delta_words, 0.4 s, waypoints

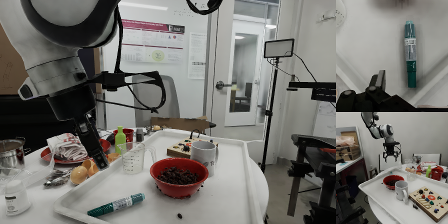R -142 178 368, 31 94 15, 46 -1 -89, 83. Camera 315, 0 18 98, 100 -2 0

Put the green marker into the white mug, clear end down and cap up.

R right 5 down 113 ccw 2 close 40
